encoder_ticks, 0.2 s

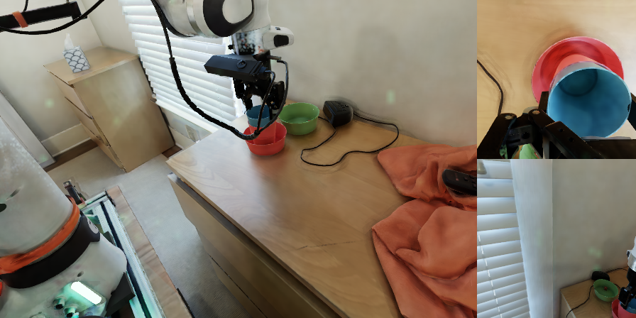R joints 9 10 0 -137 0 147 -2, 499 79 101, -1 -1 -100, -18 98 -1, 77. Camera 138 -408 450, 38 69 -62, 79 -58 -17
2153,2159,2046,494,2048,3725,2028,77

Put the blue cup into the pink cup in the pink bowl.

2153,2153,2047,481,2049,3736,2025,37
